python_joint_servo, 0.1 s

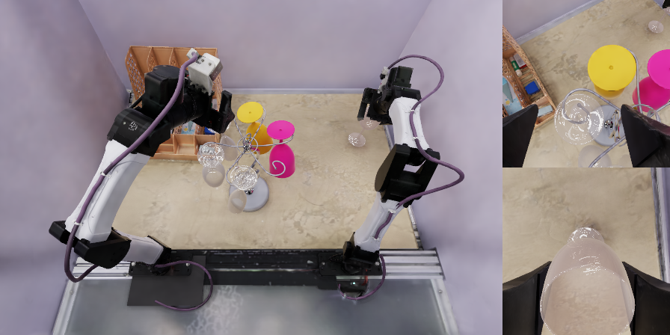R joints -14 114 105 -47 -2 1, 477 -417 165, 56 -10 -82, -24 -97 -5, 69. L joints -31 80 105 -49 4 1, 319 100 408, 74 -52 -42, -57 -82 1, 88. Camera -161 11 951, 49 0 -87, 0 -100 0
right.servo_j([-0.251, 1.984, 1.837, -0.813, -0.040, 0.020])
right.gripper.move(0.069)
left.servo_j([-0.545, 1.394, 1.836, -0.862, 0.063, 0.013])
left.gripper.move(0.088)

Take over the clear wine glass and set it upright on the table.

right.servo_j([-0.242, 1.979, 1.772, -0.771, -0.008, 0.000])
right.gripper.move(0.028)
left.servo_j([-0.540, 1.397, 1.810, -0.876, 0.068, 0.032])
